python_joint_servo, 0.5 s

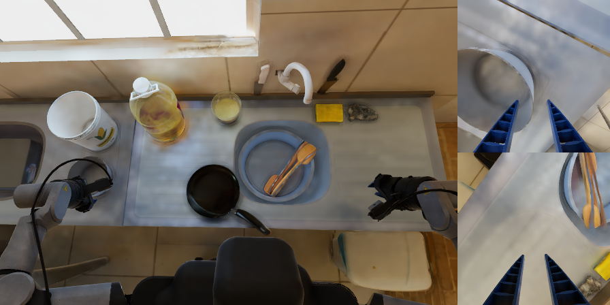R joints -92 -120 92 -107 64 -67 -40, 308 -437 110, 18 17 -97, 70 67 24, 30. L joints -87 117 -102 -95 -73 -59 -19, 285 565 69, 16 7 -98, -89 -42 -18, 41. Camera 150 -15 1054, 29 7 -95, 2 -100 -7
right.servo_j([-1.602, -2.094, 1.614, -1.860, 1.116, -1.167, -0.694])
right.gripper.move(0.030)
left.servo_j([-1.522, 2.035, -1.778, -1.665, -1.276, -1.035, -0.337])
left.gripper.move(0.041)

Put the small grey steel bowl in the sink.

left.servo_j([-1.507, 2.016, -1.801, -1.657, -1.272, -0.997, -0.337])
left.gripper.move(0.040)
